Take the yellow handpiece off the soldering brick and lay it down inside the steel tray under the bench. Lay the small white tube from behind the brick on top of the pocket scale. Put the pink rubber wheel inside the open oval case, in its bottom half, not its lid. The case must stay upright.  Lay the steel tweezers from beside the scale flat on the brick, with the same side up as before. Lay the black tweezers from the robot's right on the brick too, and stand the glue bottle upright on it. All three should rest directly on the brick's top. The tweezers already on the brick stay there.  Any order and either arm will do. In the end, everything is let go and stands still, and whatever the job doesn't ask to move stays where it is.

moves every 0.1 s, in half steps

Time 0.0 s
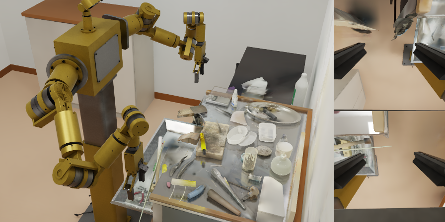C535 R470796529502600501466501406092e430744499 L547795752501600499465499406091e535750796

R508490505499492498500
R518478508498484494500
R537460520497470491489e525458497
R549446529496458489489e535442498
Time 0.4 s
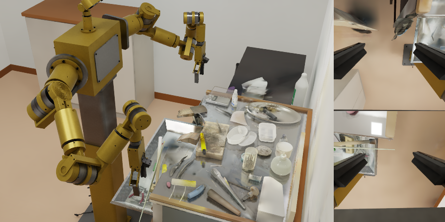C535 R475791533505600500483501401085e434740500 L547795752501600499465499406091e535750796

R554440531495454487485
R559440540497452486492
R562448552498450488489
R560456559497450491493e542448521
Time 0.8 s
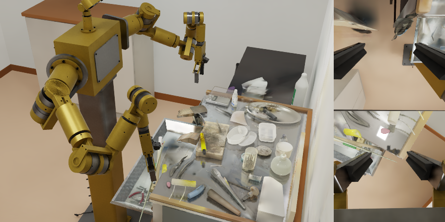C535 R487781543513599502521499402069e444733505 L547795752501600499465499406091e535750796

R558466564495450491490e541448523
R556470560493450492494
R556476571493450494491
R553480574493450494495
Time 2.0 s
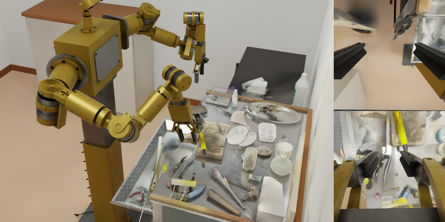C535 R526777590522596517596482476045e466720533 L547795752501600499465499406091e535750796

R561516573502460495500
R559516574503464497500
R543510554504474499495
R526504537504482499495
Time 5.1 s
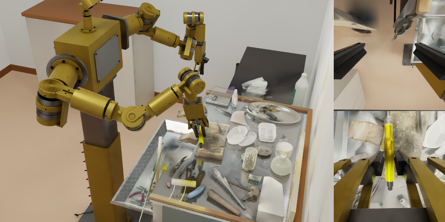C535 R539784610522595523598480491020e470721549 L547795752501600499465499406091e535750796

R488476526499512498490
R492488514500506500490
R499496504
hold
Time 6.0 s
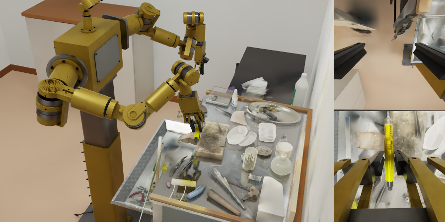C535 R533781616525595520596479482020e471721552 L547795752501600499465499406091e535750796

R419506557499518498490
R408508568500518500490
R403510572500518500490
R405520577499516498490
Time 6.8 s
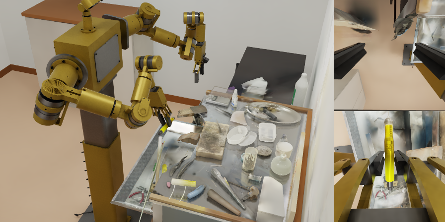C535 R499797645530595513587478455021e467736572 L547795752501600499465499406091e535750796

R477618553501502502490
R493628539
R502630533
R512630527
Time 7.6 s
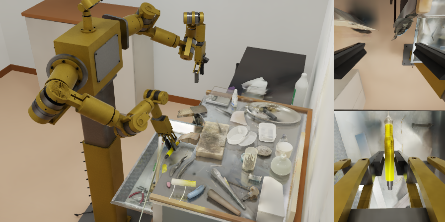C535 R508847658530595512586478455020e455755583 L547795752501600499465499406091e535750796

R510560509
R504542505
R498534501
R499518503500500500520
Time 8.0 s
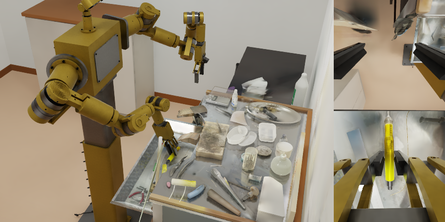C535 R509855659530595512586479454021e452757586 L547795752501600499465499406091e535750796

R498506501500500500520
R500502500500500500518
hold
hold
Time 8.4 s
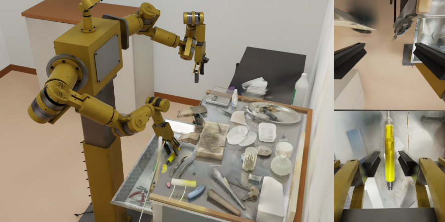C535 R509856659530595512586479454039e452757586 L547795752501600499465499406091e535750796

hold
R493482498
R487462494
R481426488
R473398480
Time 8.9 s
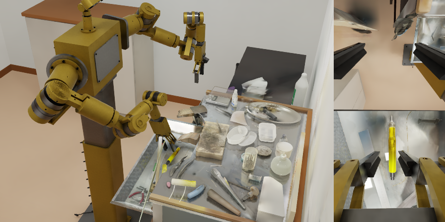C535 R504845658529595512587480454039e454755583 L547795752501600499465499406091e535750796

R479380482502502499500
R485374482502506499500
R491370482504510501500
R501368485504512501500
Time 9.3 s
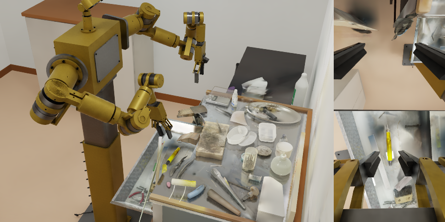C535 R499819653527595512584482449039e461747579 L547795752501600499465499406091e535750796

R506372483504514501500
R507372485506516500500
R510378469507518502500
R511382453505520502500
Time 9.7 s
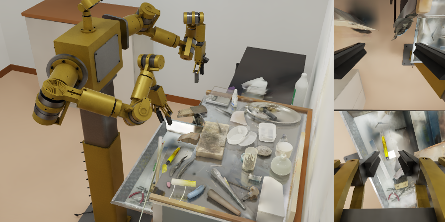C535 R499793647526596512577487437039e466736578 L547795752501600499465499406091e535750796

R516402428503524501500
R520418414504524501500
R522442396503526501500
R523462383501526502500
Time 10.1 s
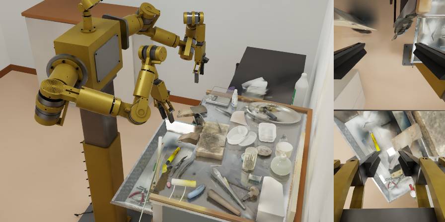C535 R502778628526596509564489424039e470728568 L547795752501600499465499406091e535750796

R524476378501524504500e506480406
R525484376501526504500e500480400
R524486368499528503500
R519490372499526503500
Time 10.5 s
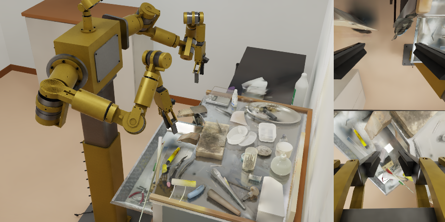C535 R506774602525597505550491414039e469725549 L547795752501600499465499406091e535750796

R511498374501528502500
R505506375503530503500e471496398
R498516377503530503505e461498395
R492522373501534504505
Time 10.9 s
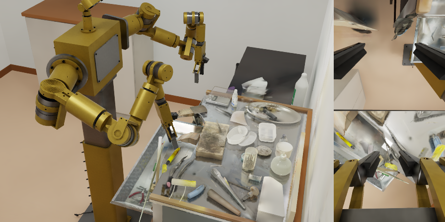C535 R507775577524597501530494405042e463726529 L547795752501600499465499406091e535750796

R484530380503534503500
R477538385505534502500
R472544393505532502500
R467548404505532502500e427514416
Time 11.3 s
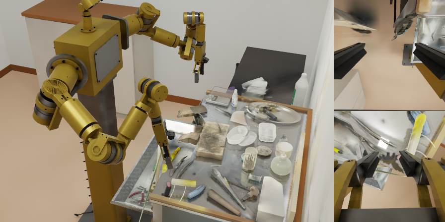C535 R502783555523597501506499400043e452730512 L547795752501600499465499406091e535750796

R474536429503524503500e441502437
R480524446499516503500
R490512474501508502500
R495506491
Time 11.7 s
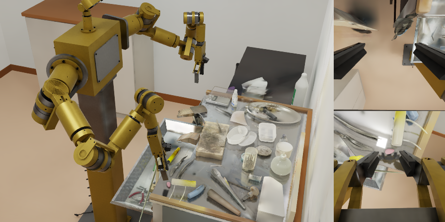C535 R499787547521598499497500400043e444731504 L547795752501600499465499406091e535750796

hold
hold
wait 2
R504518499
R508536499
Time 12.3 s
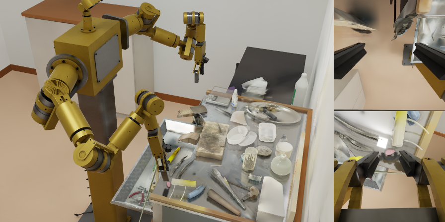C535 R500789547522598500497501400043e443732504 L547795752501600499465499406091e535750796

R506550498
R506560498498498501500
R504548499
R502534499
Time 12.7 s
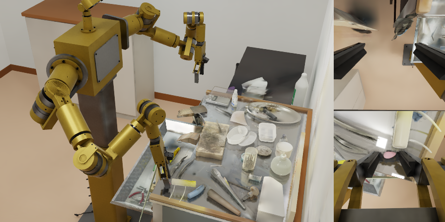C535 R502799547522598499498500400043e441737504 L547795752501600499465499406091e535750796

R502518499501500502460
R498506501501500502460
R498500501500500500470
R500500500500500500479
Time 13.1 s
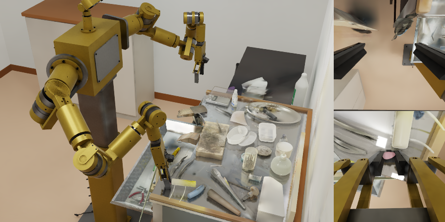C535 R502801546521598499498500400022e440737504 L547795752501600499465499406091e535750796

R500500500500500500479
R500500500500500500479
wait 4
R498480507
R494462513
R507442525501498496490
R518430536502496493490
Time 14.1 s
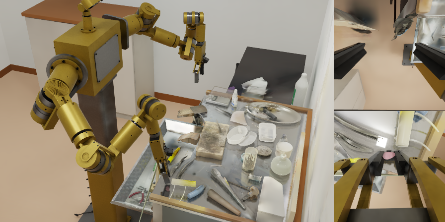C535 R501793549521598499498500400022e444735507 L547795752501600499465499406091e535750796

R553440553502488489490
R586454566500482483490
R593464574502482482490
R593466579502482482490
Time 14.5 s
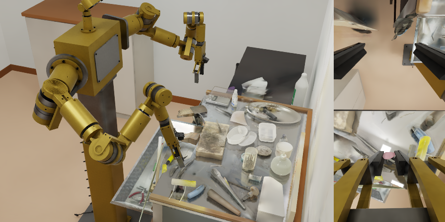C535 R518784563533594503510500401022e454732516 L547795752501600499465499406091e535750796

R591474580502482482490
R592478583504482482490
R589484585505482483490
R589488585505482483490
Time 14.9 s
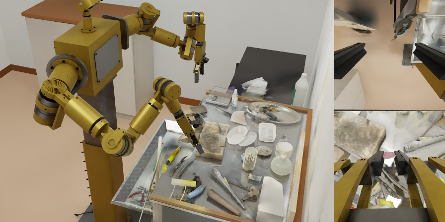C535 R536780578543590510522500402022e460731525 L547795752501600499465499406091e535750796

R587494585505482483490
R585498586505482485490
R585498586507482485490
R586498588507482485490
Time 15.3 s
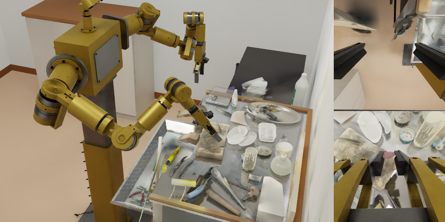C535 R559777597554581521537499407022e464733537 L547795752501600499465499406091e535750796

R583502587507484485490
R584504589508484486490
R576520585509484488490
R569530583509484488490
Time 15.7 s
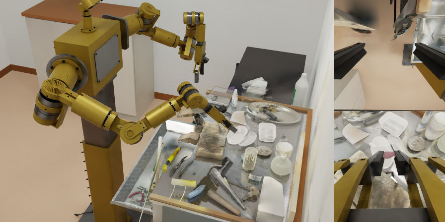C535 R578779614560573532548499412022e467734549 L547795752501600499465499406091e535750796

R545530560505488492490
R526526542505494496490
R512514521
R500506506
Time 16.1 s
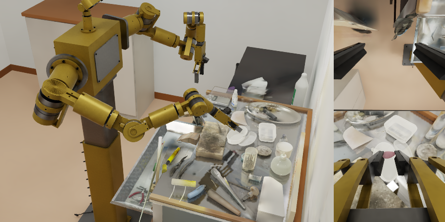C535 R583783621561570536552499414022e468736555 L547795752501600499465499406091e535750796

hold
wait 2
R504514505
R510528511
R510542516
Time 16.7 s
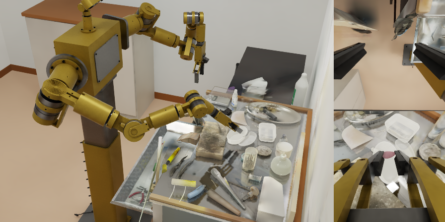C535 R585787623561570537552499415022e468736557 L547795752501600499465499406091e535750796

R511546517
R507540514
R504530511
R500516506501500502514
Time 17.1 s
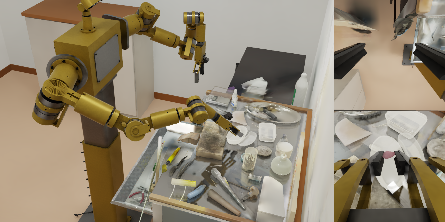C535 R586794625561570537552500415023e468737561 L547795752501600499465499406091e535750796

R499506503501500502507
R500500500500500500505
hold
hold
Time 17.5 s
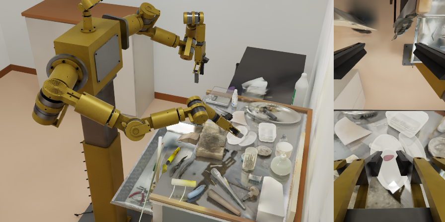C535 R586795625561570537552500415029e468737561 L547795752501600499465499406091e535750796

hold
hold
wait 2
R497488497
R495476493
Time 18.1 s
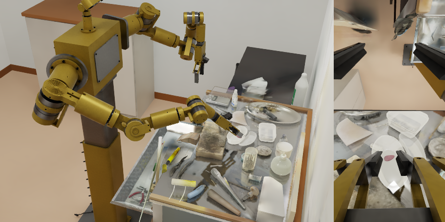C535 R585794625560571537552500415029e468737561 L547795752501600499465499406091e535750796

R496466489500500500494
R493460488500500500494
R490448484
R484440480
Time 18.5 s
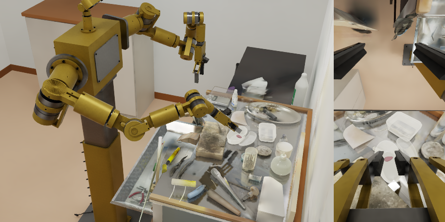C535 R583785623560571537552501415023e468735556 L547795752501600499465499406091e535750796

R454446462495492504500
R424456445492484507500
R411474431492482507500
R402490425491480510500
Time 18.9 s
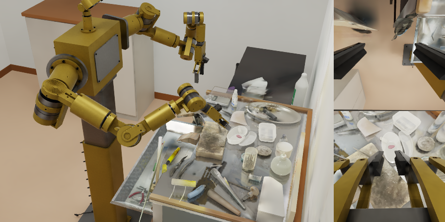C535 R565776613551576541563500422023e466734542 L547795752501600499465499406091e535750796

R401502421489480510500
R401508421489480510500
R399516422489480510500
R401520421488482509500
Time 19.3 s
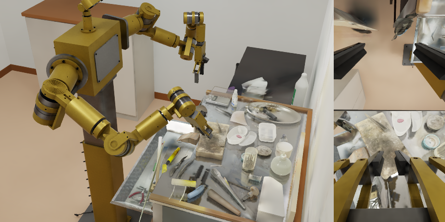C535 R543778599537583542575500434023e459733526 L547795752501600499465499406091e535750796

R401528421488482509500
R399534422488482509500
R402534425490484508500
R407534427489486506500
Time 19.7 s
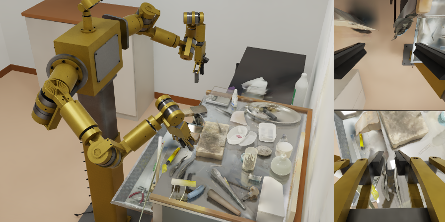C535 R521784584526588540584500445023e450735513 L547795752501600499465499406091e535750796

R433528444491490505500e462510461
R456518461493492505500e475508477
R479508484
R496502495
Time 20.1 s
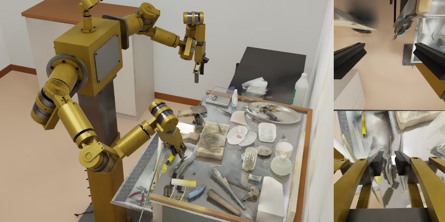C535 R513787578522590538586500449023e445736508 L547795752501600499465499406091e535750796

hold
hold
R505518507
R507534514501500502500
R508546521502500506500
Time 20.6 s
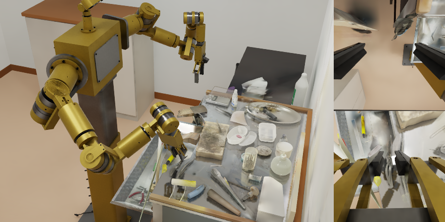C535 R514792579521590538586501449023e445738509 L547795752501600499465499406091e535750796

R512554526504498505500
R508542523
R504530516
R503514508501500502477
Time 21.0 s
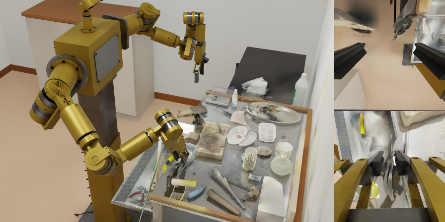C535 R516799583520590540586503450017e446742512 L547795752501600499465499406091e535750796

R499504503501500502477
R500500500500500500489
R500500500500500500494
R500500500500500500494
R501500502500500500494
R501484502
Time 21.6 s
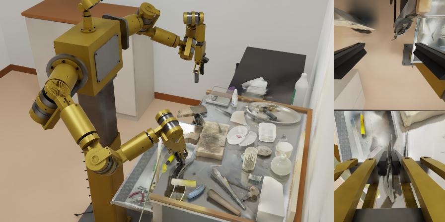C535 R516800583519590540586504450007e447741513 L547795752501600499465499406091e535750796

R501466502
R516446513
R530434525499498498494
R529444528
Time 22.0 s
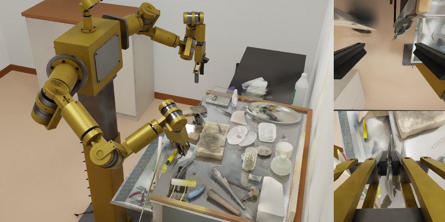C535 R519790586519590540587504450007e452737516 L547795752501600499465499406091e535750796

R523458523499496498494
R513478512
R505492507
hold
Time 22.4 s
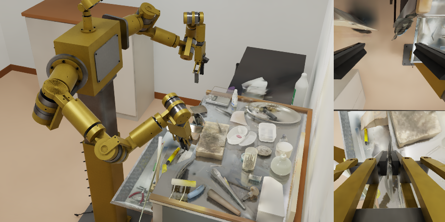C535 R521785588518590540587503452007e456734520 L547795752501600499465499406091e535750796

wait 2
R516498515
R532498529
R558492560
R582488583
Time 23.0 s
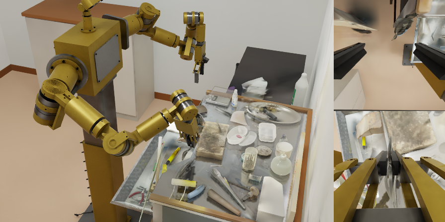C535 R531786596518590539587503451007e461731529 L547795752501600499465499406091e535750796

R590488601
R594490604
R574512590
R555534574
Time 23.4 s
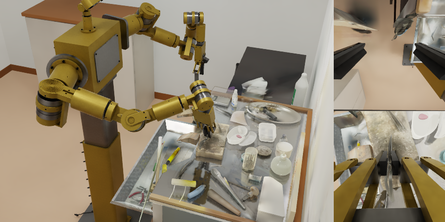C535 R549788613519590539587503451007e471721551 L547795752501600499465499406091e535750796

R526534542
R501528521
R501516504
R500508500
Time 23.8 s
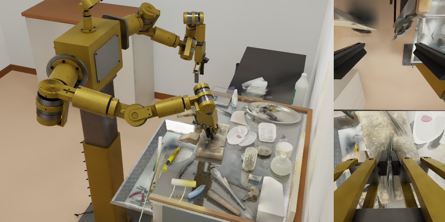C535 R552792616519590539587503452007e472720557 L547795752501600499465499406091e535750796

R500504500502500499516
R498502501502500499516
R500502500500500500513
hold
